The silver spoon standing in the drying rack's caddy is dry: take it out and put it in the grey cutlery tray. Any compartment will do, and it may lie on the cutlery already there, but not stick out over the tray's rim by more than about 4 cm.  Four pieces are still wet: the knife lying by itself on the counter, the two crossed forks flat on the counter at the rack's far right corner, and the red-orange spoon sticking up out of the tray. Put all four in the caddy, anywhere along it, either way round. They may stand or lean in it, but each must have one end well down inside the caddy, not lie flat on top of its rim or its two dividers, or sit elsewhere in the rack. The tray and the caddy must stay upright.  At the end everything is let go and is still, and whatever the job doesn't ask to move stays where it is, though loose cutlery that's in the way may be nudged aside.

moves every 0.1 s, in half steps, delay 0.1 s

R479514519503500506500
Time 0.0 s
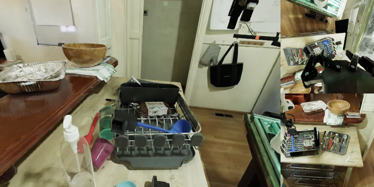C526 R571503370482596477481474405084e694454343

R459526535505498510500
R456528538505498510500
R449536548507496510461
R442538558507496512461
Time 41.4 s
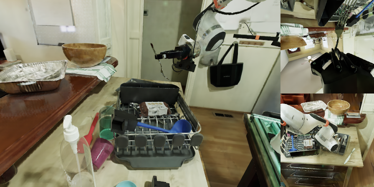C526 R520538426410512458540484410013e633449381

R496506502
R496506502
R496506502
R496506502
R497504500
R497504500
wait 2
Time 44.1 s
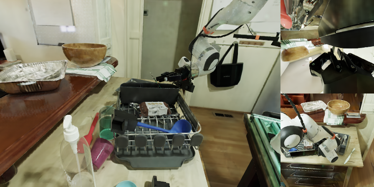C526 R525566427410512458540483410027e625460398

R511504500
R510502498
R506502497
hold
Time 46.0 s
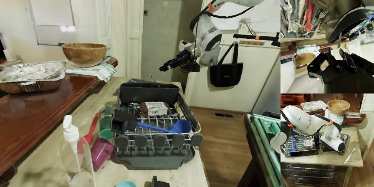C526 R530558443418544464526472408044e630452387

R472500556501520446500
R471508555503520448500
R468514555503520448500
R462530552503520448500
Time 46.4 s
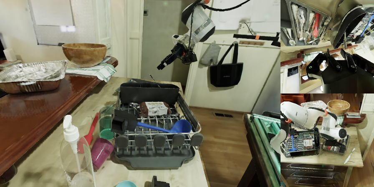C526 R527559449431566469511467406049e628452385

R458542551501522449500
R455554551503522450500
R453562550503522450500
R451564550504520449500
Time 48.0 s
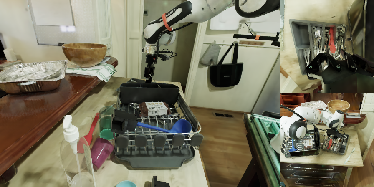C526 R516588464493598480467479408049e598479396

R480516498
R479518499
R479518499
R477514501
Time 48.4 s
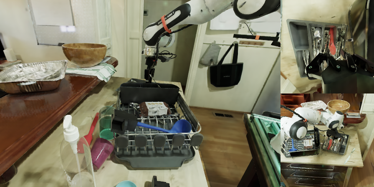C526 R516591463494598479467478408049e597481396

R476510502
R476504502
R476502505
R476500505503504503500
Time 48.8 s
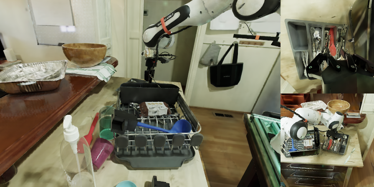C526 R516592463495598479467478408049e596482396

R476500505
R479500502
R486502500
R492502500
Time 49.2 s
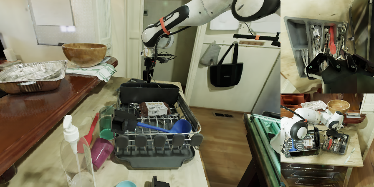C526 R514592463494598480466479408049e596482396

hold
hold
hold
hold
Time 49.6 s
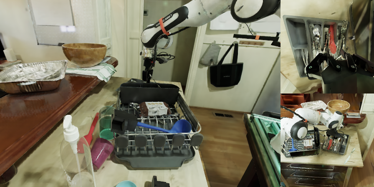C526 R513593464494598481465480408049e595483396

hold
hold
hold
hold
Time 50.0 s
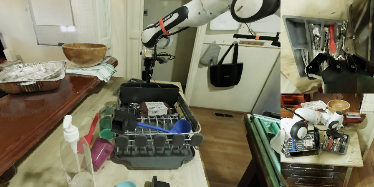C526 R513593464493598481465480409049e595483396

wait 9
R501520496
R497542494500502500500
R497552492
R496558493
R494542495
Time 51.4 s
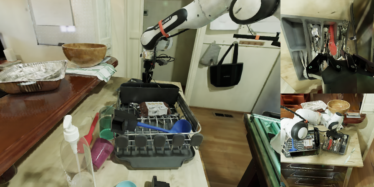C526 R513597463494598480465479409049e595484396

R494526497
R494512500
R496504502
R496502502503502503460
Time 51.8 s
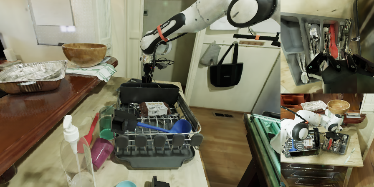C526 R513601462494598480465479409049e593486396

R496502502503500503460
R497502500501500501460
R500502497501500501465
R501502496500500500471
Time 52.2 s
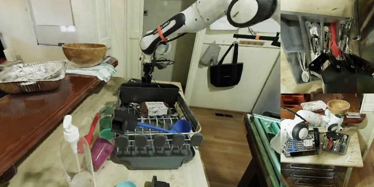C526 R512601463493598481465480409030e593486396

R501502496500500500471
R501502496500500500471
R501502496
R501502496
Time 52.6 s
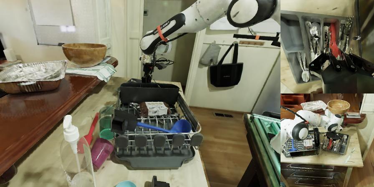C526 R512601463493598481465480409030e593486396

R501502496
R501502496
R497480497
R494458500
R490434502
R486414503
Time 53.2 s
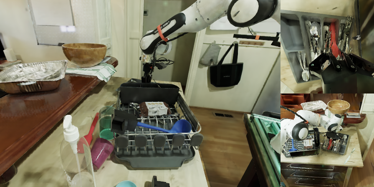C526 R512600463492598482465480408030e594486396

R487406505
R490404505
R497430503497502494490
R504456504498504493490
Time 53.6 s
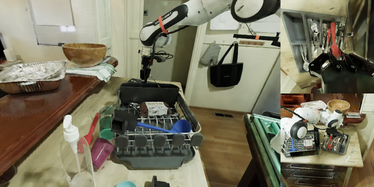C526 R508589463490598482466480408030e595483395

R509476505498504493490
R511488505498502490490
R511488505498502490490
R510488507500502492490
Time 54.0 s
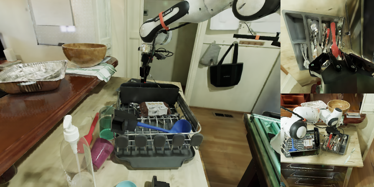C526 R508586463490598481466479408030e596482395

R506490511500502494490
R505494510
R503498508
R502502507
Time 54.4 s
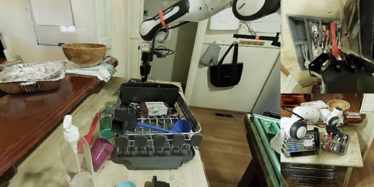C526 R509584463493598481465479409030e596482395

R499506504
R497508503
R497506500
hold
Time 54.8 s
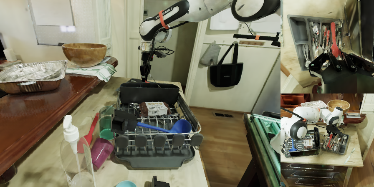C526 R509584464493598481464480409030e596482396

hold
hold
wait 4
R511466491503496511490
R522434485508490521490
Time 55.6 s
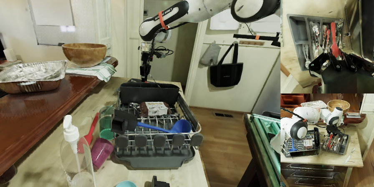C526 R509585464493598481465480409029e596482395

R537394472512484534490
R554364454511480544490
R566348438511478549490
R562388440507482537490
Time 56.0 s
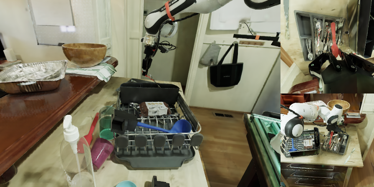C526 R510572466480597487473482405029e602472391

R567392434510482536490
R563398427511480541490
R561394420514476546490
R561410403514478543490
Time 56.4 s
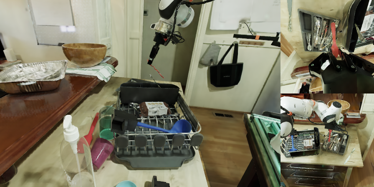C526 R516554461464593489484483403029e616456383

R560430392515480539490
R554450386515482536490
R549472381515484531490
R544486383515488528490
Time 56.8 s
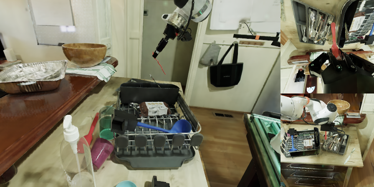C526 R520543448447584489497485401029e630447373

R542492388515490525490
R533500391513492518490
R528504394510494512490
R524504424510496507490
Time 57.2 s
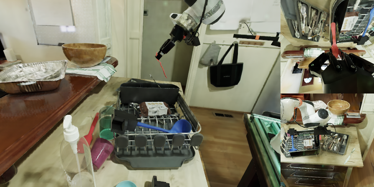C526 R523541434438578489503488401029e639444365

R523502453509498505490
R526522478507500504490
R528542491507500504490
R531566493509500503490
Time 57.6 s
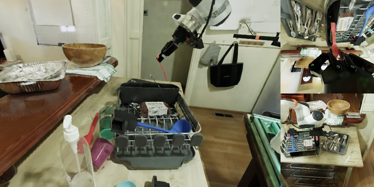C526 R524542427437577489505489401029e642443361

R531580496507500501490
R528590499507500501490
R527594501507500498490
R524588503507500498490
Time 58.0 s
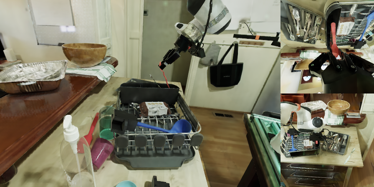C526 R527552426436576489505489401029e640443363

R524580503507500498490
R521568504508500500490
R521560504508500500490
R520542502508500500490
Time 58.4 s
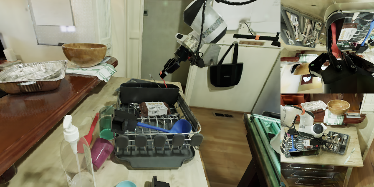C526 R529563426436576489505489401029e635445366

R517528502507500498490
R516516501507500498519
R513508501508500500519
R513506501508500500519
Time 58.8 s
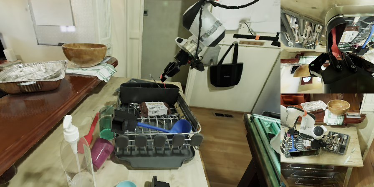C526 R529566426436576489505489401033e633445367

R513506501508500500512
R513506498
R511504497
R508500497
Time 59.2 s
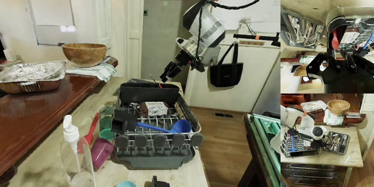C526 R530567427436577491505492400048e633445367

R504496498
R501494499
R501494499
R500494497
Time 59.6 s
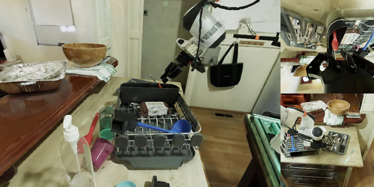C526 R531568427437577492505493400048e633445367

R500496497
R513472509500498500500
R526450522500494500500
R510444542500486500500
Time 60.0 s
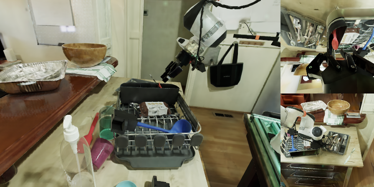C526 R531566428436577492505494400048e634445367

R489448556499482499500
R468460569497478497500
R444482574497476494500
R427502577498474493500
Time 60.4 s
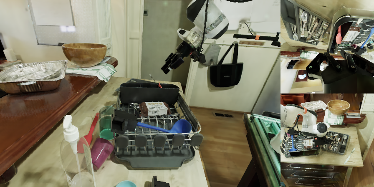C526 R531557434436576489515498401048e636445367

R418522579498472493500
R409544568498470490500
R403558560498466490500
R401566550500464492500
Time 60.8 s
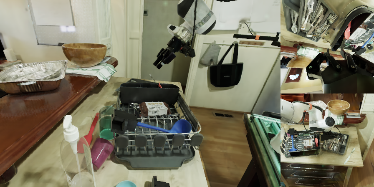C526 R521555442439577482527499404048e628448374

R398572541501464493478
R399576534501464493478
R399576526501464493481
R424562522501474493491
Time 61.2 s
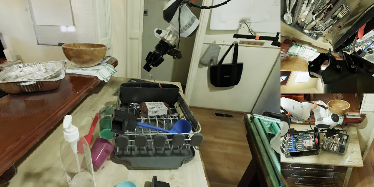C526 R508561445444578474543501410031e616456382

R424562522501474493500
R424562519501472493500
R414566518503468494500
R433560519500476494500
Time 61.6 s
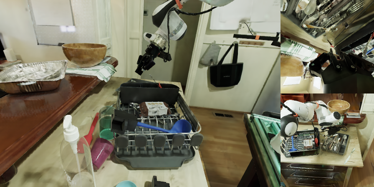C526 R497566446448580469554502416026e607464388

R430568516500476494500
R428574515500474494500
R418578514501470493500
R418588505501470493500
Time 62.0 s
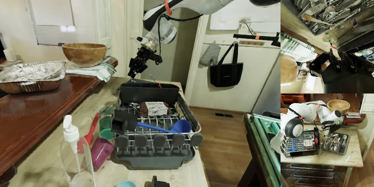C526 R487572446453581465564504423026e600474392

R424594500501472493500
R435592499500476494500
R448584500500482494500
R469564509498488496500
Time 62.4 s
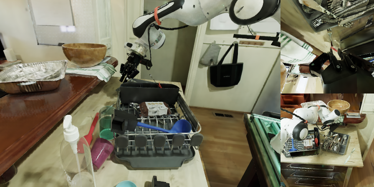C526 R476580443459582461573504432026e592487395

R480556509498490496500
R488550507498492496500
R492548503497492494500
R493548502497494494500
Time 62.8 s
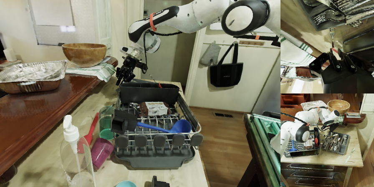C526 R472585442460582460576505435026e589495396

R496548502497494494500
R497548503497496494500
R500546503497496494500
R500546503498496493500
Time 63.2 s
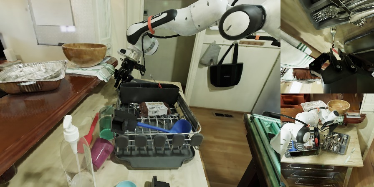C526 R470588440461582459577505437026e588498397

R504542504498496493500
R507538507497496494500
R510534510497498494500
R512532511497498494500
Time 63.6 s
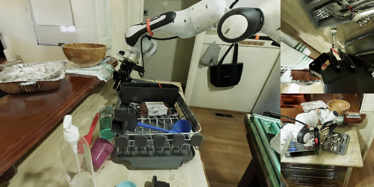C526 R469589439462583459578506438026e587500396

R512530511497498494500
R512530511497500494500
R509526514
R505516513
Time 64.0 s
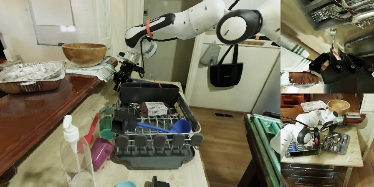C526 R470592439464583459579504439026e587502397

R500504508
R497494503
R496490499
R497492494
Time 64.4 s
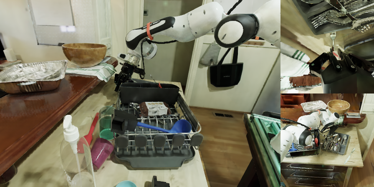C526 R470594441463583458579503438026e587505399

R500496494
R503500497
R504502498
R504502498
R504502498
R504502498
R504502498
R504502498
R504502498
hold
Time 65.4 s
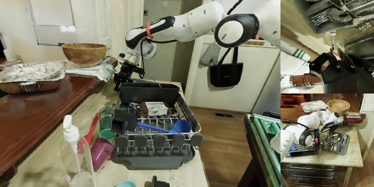C526 R470593441463583458578503438026e587505399

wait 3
R501496501
R494518492501498501500
R487538482501496501500
R479560478
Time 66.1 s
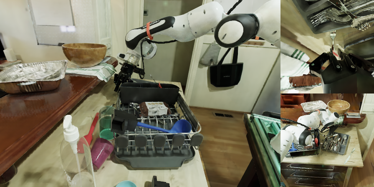C526 R470594440464583457579502438026e586505398

R474576478504496501500
R476580488504496504500
R476576499504498504500
R478562509504498507500
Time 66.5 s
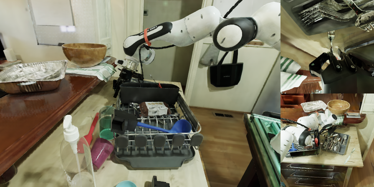C526 R469603435467584457579501439026e585508397

R479552511502498507500
R478540509502498507500
R476528511503498508500
R476522511502498510500
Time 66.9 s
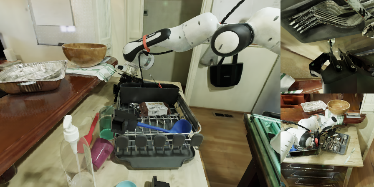C526 R470609435467584458580501439026e584512397

R478522509500498508500
R479524508502498507500
R479528508502498507500
R482528508502498507474
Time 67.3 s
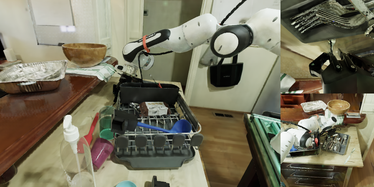C526 R469609436467584458580501440026e584513397

R483528506502498507474
R485528505500498506478
R486528503500498506488
R486528503
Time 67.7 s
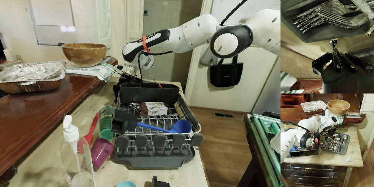C526 R469609436466584459580502440002e584514397

R486528503
R489528503
R489528503
R492528503
